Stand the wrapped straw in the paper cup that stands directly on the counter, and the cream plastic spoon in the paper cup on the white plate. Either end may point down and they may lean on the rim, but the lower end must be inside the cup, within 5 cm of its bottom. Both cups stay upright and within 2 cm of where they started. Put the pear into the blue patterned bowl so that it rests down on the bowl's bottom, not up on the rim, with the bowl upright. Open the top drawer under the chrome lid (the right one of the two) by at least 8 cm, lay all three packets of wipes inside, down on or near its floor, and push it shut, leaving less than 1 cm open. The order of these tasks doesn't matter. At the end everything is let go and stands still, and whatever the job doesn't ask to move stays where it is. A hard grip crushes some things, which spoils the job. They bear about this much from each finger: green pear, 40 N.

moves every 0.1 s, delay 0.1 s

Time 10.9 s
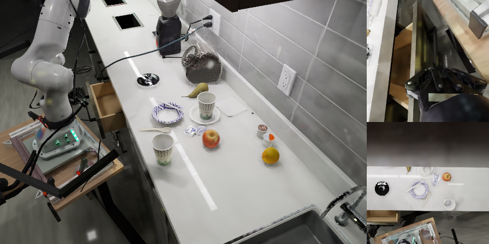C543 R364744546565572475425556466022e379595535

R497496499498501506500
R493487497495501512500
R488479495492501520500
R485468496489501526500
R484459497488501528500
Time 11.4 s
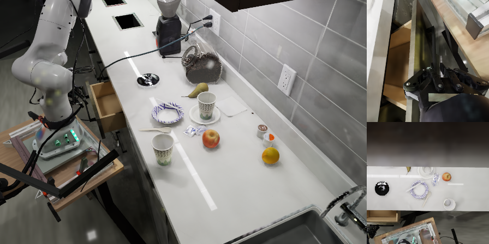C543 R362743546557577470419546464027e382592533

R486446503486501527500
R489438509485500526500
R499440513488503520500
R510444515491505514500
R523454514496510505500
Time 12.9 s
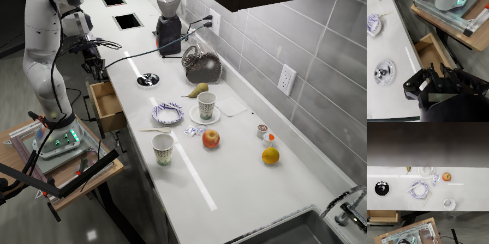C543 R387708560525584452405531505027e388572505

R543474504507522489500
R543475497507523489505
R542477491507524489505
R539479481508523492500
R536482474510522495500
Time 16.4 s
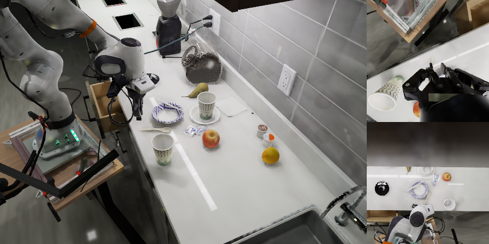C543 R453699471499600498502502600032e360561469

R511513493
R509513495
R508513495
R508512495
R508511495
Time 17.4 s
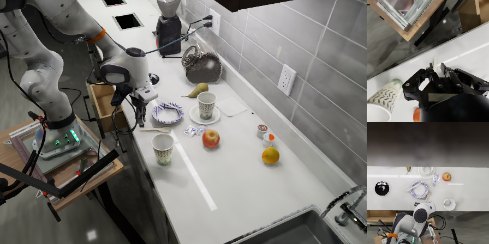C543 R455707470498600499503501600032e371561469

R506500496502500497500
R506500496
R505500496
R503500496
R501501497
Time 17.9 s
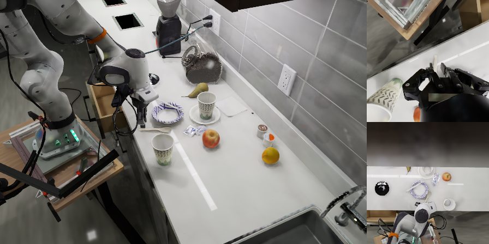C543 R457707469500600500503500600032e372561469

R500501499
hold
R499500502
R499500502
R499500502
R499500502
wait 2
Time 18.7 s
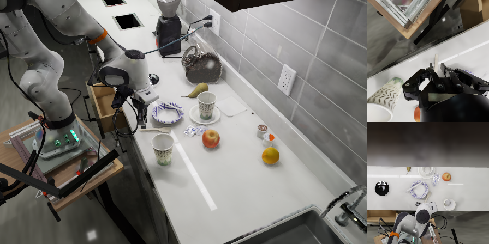C543 R457707468500600500503500600032e373561469

hold
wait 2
R498507502
R497513504
R497514505
R498516504
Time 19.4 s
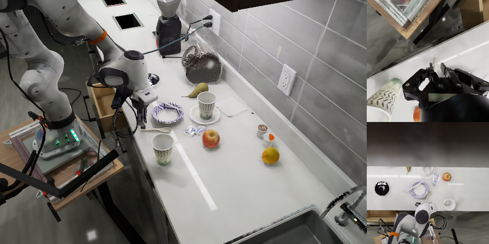C543 R457709469501600501502499600032e374561469

R500515503
R501512502
R501511502
R502510502
R502510502
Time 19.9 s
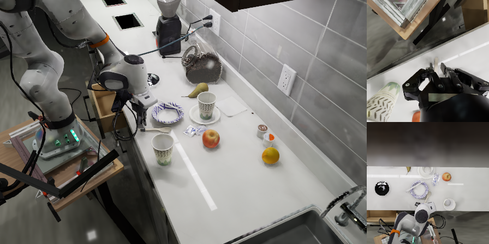C543 R456713469501600500502500600032e378562469

R502509502
R501508502
R502507502
R502507502
R502507502
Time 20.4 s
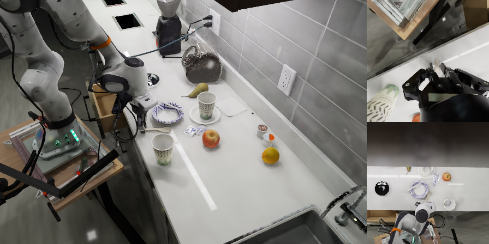C543 R456716469501600500503500600032e381562469

R502505502499500501468
R502503502499500501468
R501503502499500501472
R500501502499500501482
R500501502499500501490
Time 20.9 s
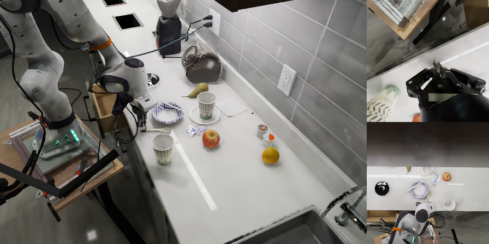C543 R456716469501600500503500600011e382563469

R500501501499500501490
R500501500499500501490
hold
R500492500
R500483500
R501475487
R502468474
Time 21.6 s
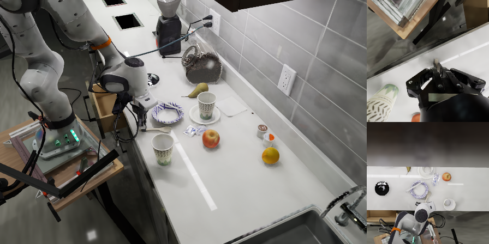C543 R456715470501600500502500600011e381562469

R504458473501502503490
R504451477502502504490
R509447489506505508490
R514445500509508511490
R518447508512511513490
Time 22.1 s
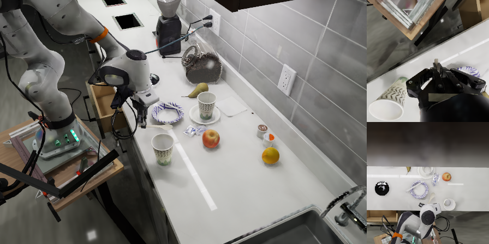C543 R458702463497600503508497600011e371561468

R522450512513512515490
R524453514514513516490
R526455514514513517490
R527458514514514518490
R528459514514515519490
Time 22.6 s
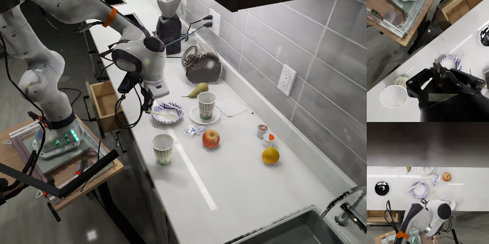C543 R465684467484596521526484595011e372562467

R529459514514515519490
R529458514514515520490
R530457513514515520490
R530456513514516520490
R532458513514516520490
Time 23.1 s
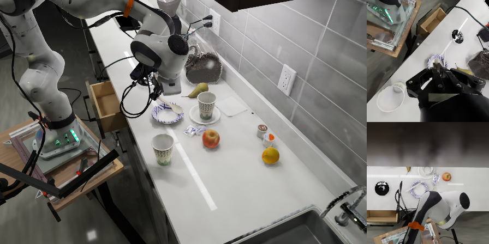C543 R474669474472586543548474584011e385563466

R533459513514516520490
R536463514515516520490
R539466515515516521490
R542472516515515521490
R544477517514515521490
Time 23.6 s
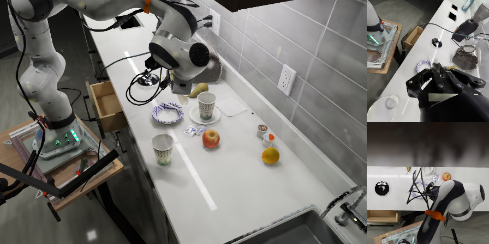C543 R485655480468568565570471565011e399568464

R546482518514514521490
R546486519514513520490
R546487520513513520490
R546488520513512520490
R545487521513512520490
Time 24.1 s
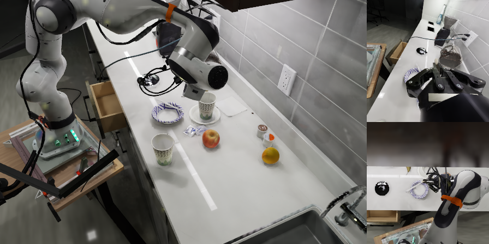C543 R502650488472547584588477542011e415577461

R544487521514512519490
R543487521514511519490
R542487521514511519490
R538488520513509517490
R534489518512508516490
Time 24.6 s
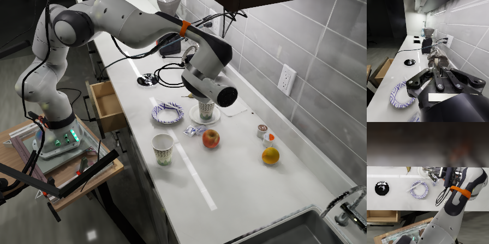C543 R519647497482526595597490521011e425586459

R523498512507504511490
R513507507504501508490
R507522503501500505490
R505533501500499503490
R504541501
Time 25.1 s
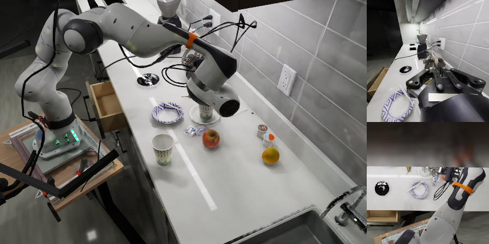C543 R525650499487516598599499514011e430592458

R503546501
R503545501
R503541501
R503533501
R503526501
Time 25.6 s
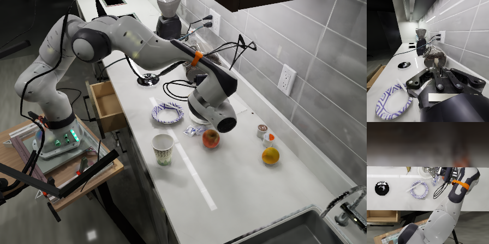C543 R526667499487515598599501513011e434599457

R502521501
R502517501
R502514501
R501512502
R501511502
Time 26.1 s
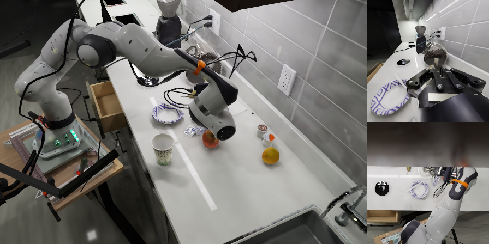C543 R526675498488515598599500513011e437603457

R501511502
R501511502
R500510502
R500507502
R500504502
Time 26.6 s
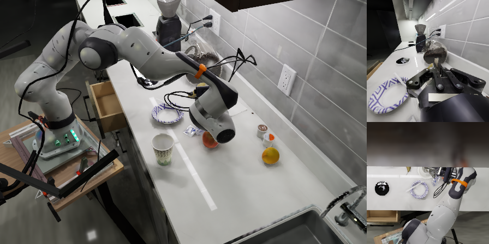C543 R526678498488515598599500512011e438605456

R500502502
R500501502
R500501502499497500516
R499502502499497500516
R498502501499498501516
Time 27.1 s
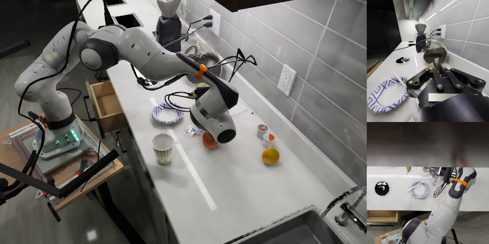C543 R527678498487516598599500513016e438606456

R498501501500498501506
hold
R498499500
R498498500
R498498500
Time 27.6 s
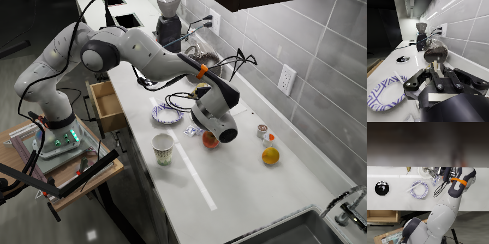C543 R527679499485516598599499515027e439607456

R498498499
R499498499
hold
hold
hold
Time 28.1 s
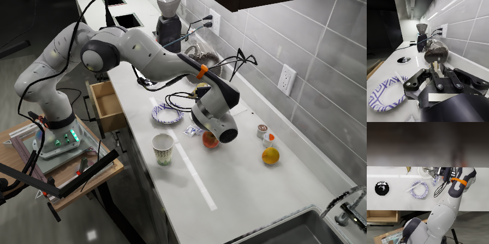C543 R526679499485516598599500515027e438606456

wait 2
R491489490494498494500
R483478480489495488500
R474482484485492483500
R468488492482491480500
R463499504482491478500
R461510511481491477500
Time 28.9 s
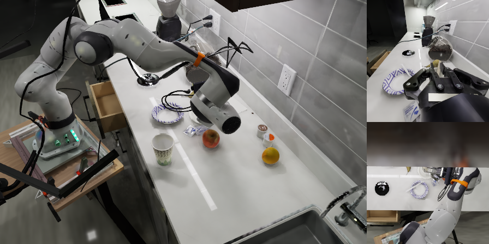C543 R521675493479531593596490525027e434599458

R458515514482491477500
R456516512482492477500
R455515510482492477500
R453514508482492477500
R451514507482491476500
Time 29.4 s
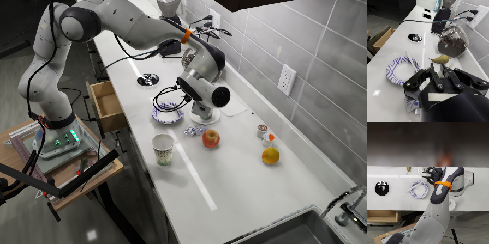C543 R511681496479557579587474542027e424585466

R449515507482490476500
R450516506483490476500
R453518505483490476500
R459519503483490476500
R465520501482489477500
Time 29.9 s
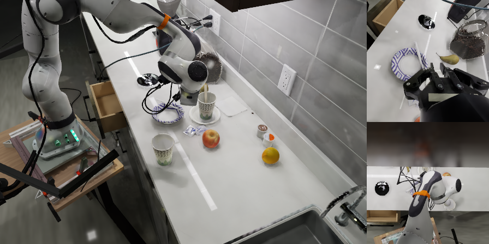C543 R499688499488578562573465559027e408572472

R472514500487492483500
R477513500490493486500
R482512497493494489500
R485513496494495490500
R487513496494495491500
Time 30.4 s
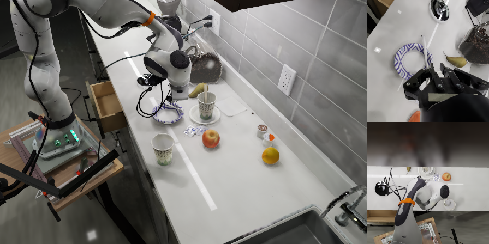C543 R494694500497587549562463570027e399568473

R488511498495496491500
R488510499495496492500
R488509499495496492500
R488508499495496492500
R489505499496496493500
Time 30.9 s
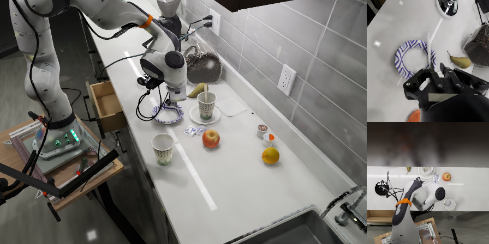C543 R493698499501590544557464573027e398568474

R489502499498497495500
R490500498498498496500
R491499497499498496500
R491499497499498496500
R491499498499498496500
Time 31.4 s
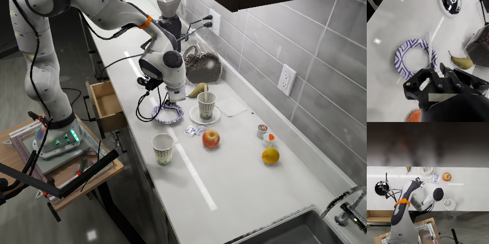C543 R492699499502590543556464575027e398567475

R491499499499499497500
R493498500
R496499501
hold
hold
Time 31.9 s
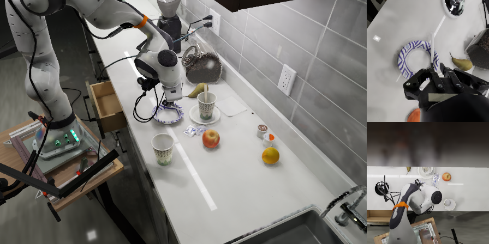C543 R490699499504591542553463576027e395566474

R502501500
R502501501
R502501501
R502501501
R502501501
R502501501
R502501500
R502501500
R502501500
R502501500
R502501500
R502501500
R502501500
R502501500
hold
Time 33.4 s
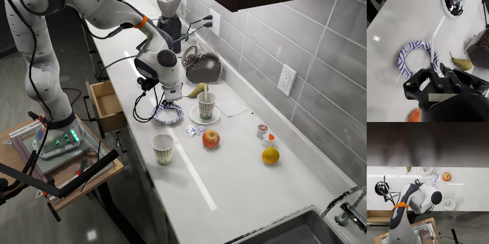C543 R490699499504591542554463576027e395566474

hold
hold
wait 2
R499506501
R498511501
R497515501
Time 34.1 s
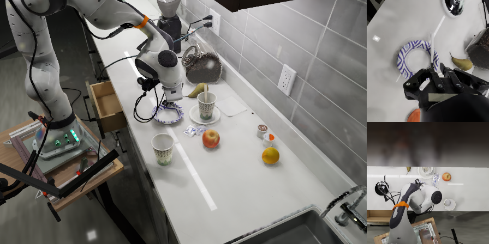C543 R490700499504591542554463576027e396567474

R498516501
R498515501
R499513500
R499509500
R500508500
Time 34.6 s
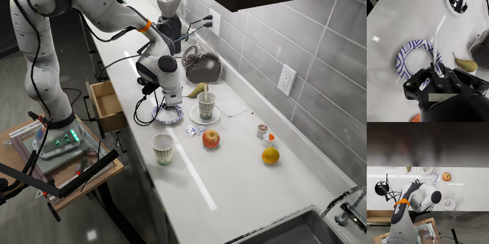C543 R489705499504591542554463575027e399568475

R500508500
R500506500
R500505500
R500504500
R501502500
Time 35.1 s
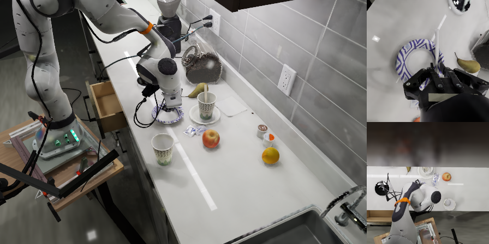C543 R489707499504591542554463576027e400569476

hold
hold
hold
R500501500500499499473
R500501500500499499473
R500501500500500500477
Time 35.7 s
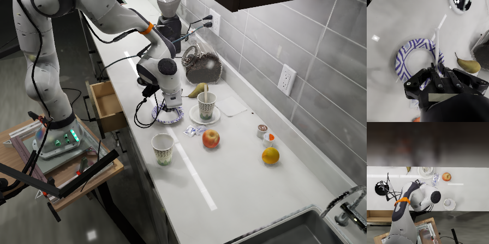C543 R490708499504591542553463576019e401569476

R499500499500500500488
R499500499500500500493
R499500499500500500493
R499500499500500500493
hold
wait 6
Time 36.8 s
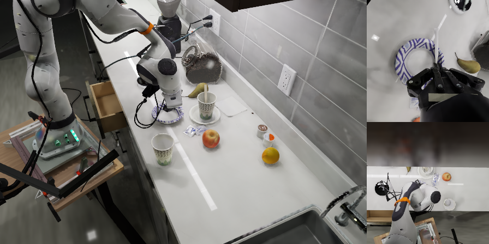C543 R490708499504591542553462576008e400568476

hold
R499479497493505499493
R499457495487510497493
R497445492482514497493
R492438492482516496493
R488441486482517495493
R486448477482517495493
